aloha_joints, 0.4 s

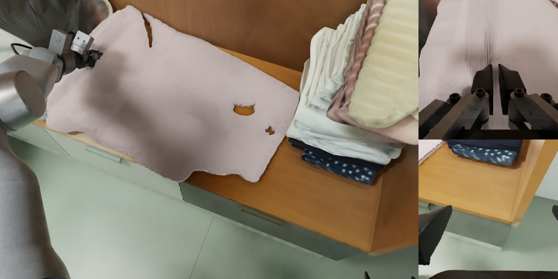R joints -118 71 73 137 25 -30 -33, 307 -336 195, 80 20 -56, 27 -96 3, 98. L joints 152 47 -36 -38 -140 -10 26, 684 640 87, 75 3 -67, -7 -99 -12, 9. Camera 117 15 989, 40 16 -90, 37 -93 0
[2.660, 0.825, -0.635, -0.666, -2.446, -0.173, 0.451, 0.09, -2.067, 1.240, 1.268, 2.391, 0.433, -0.517, -0.572, 1.00]

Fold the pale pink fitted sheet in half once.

[2.660, 0.824, -0.633, -0.665, -2.450, -0.176, 0.448, 0.00, -2.067, 1.240, 1.268, 2.391, 0.433, -0.517, -0.572, 1.00]
